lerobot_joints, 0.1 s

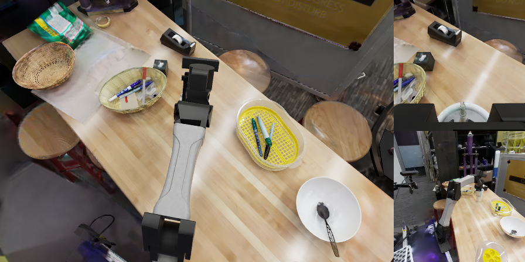R joints 20 122 123 -39 -10 0, 522 225 125, 66 44 -61, 47 -87 -11, 20. Camera 157 0 786, 37 22 -90, 51 -86 0
{"j1.pos": 20.3, "j2.pos": 122.3, "j3.pos": 122.8, "j4.pos": -38.7, "j5.pos": -10.4, "j6.pos": 0.0, "grip.pos": 27}

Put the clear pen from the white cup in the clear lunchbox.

{"j1.pos": 20.2, "j2.pos": 124.6, "j3.pos": 124.5, "j4.pos": -37.7, "j5.pos": -10.4, "j6.pos": 0.8, "grip.pos": 27}
